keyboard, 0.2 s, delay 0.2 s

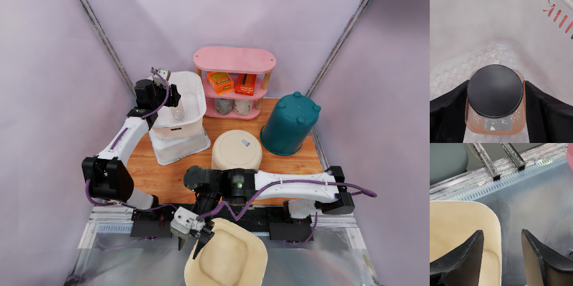R -77 523 -17, -42 21 -88, -90 4 44, 41. L -201 563 598, 33 26 91, 94 1 -35, 51. Camera 859, -1 86 51, 100 2 0

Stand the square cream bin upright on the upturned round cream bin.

R> a1 f1 w1 x1 L> f1 z15
